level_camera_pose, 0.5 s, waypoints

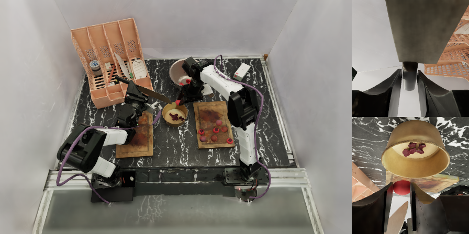R 24 851 558, -23 97 -3, 28 4 -96, 26. L -206 742 575, 13 -5 99, -31 95 8, 22. Camera 971, -1 88 48, 100 1 0
R506713390477597497528504404026 L449686394513495599469595508022

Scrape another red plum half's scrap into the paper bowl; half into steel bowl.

R508699406476590535532542415024 L449686394512495599469595508000
